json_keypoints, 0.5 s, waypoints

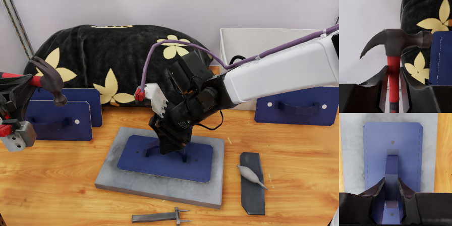R 262 14 67, 9 68 -73, 99 -14 -2, 20. L 283 298 236, 75 -66 -1, -1 -1 -100, 22. Camera -155 -23 549, 75 4 -67, 3 -100 -2
{"right": {"points": [251.6, -67.8, 153.8, 242.4, 16.8, 66.9, 281.8, 11.1, 66.4]}, "left": {"points": [193.1, 377.6, 236.3, 282.4, 297.7, 214.4, 283.1, 298.0, 256.8]}}

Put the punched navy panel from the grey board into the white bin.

{"right": {"points": [251.1, -96.2, 222.4, 251.7, -12.3, 136.0, 271.5, -15.1, 135.7]}, "left": {"points": [193.1, 377.6, 236.5, 282.7, 297.8, 225.7, 282.9, 297.9, 245.7]}}
